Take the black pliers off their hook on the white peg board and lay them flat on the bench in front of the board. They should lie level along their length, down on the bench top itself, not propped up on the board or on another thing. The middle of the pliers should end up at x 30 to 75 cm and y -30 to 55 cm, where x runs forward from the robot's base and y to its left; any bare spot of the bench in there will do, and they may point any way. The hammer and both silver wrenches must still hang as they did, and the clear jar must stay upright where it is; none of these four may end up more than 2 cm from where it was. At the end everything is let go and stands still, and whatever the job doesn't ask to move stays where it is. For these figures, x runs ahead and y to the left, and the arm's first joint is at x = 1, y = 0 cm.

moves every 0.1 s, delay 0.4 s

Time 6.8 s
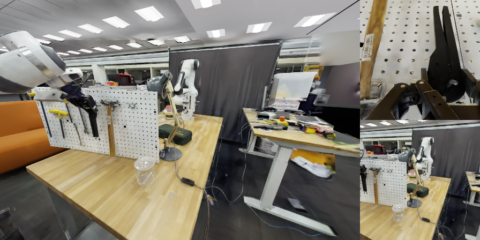C518 R378538403515584552403504523049e379424276

R496494481492500502490
R495496480490500503490
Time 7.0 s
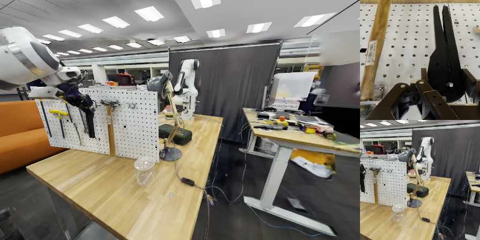C518 R376537399515587547403504523049e378423273

R495497482489500503490
R496496486491499503490
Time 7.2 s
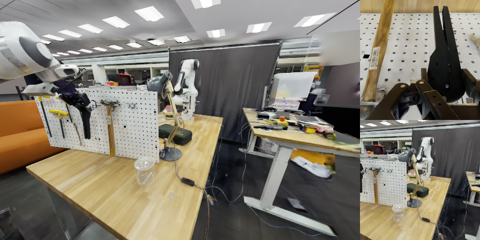C518 R375536395514590542403504523049e376421269

R498497494496500501490
R499499494496500501490
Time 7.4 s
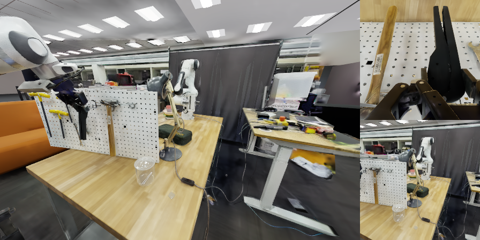C518 R375535391513592536403504523049e375421266

R499499493495500501490
R497497493495500502490
